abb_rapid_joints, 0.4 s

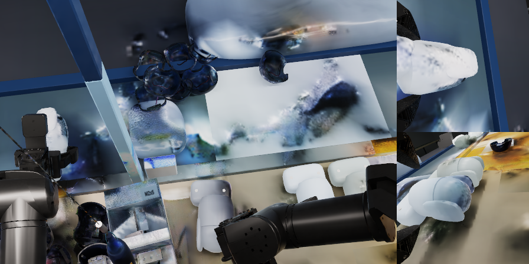R joints -79 -29 123 -98 49 -11 103, 411 -283 82, 35 -74 -57, 1 61 -79, 92. L joints -35 12 -6 -69 5 59 2, 657 323 49, 65 13 -75, -1 -98 -17, 88. Camera 195 -4 1014, 43 -6 -90, -14 -99 0
T_ROB_R: MoveAbsJ [-79.3,-28.9,123.0,-97.9,48.9,-10.9,102.9], vmax, fine, tool0;
T_ROB_R: g_MoveTo 91.7;
T_ROB_L: MoveAbsJ [-34.8,11.7,-5.7,-69.1,4.8,58.9,1.7], vmax, fine, tool0;
T_ROB_L: g_MoveTo 87.6;

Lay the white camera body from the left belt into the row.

T_ROB_R: g_MoveTo 92.4;
T_ROB_L: MoveAbsJ [-38.2,14.9,-8.2,-69.2,10.2,61.6,3.3], vmax, fine, tool0;
T_ROB_L: g_MoveTo 46.8;
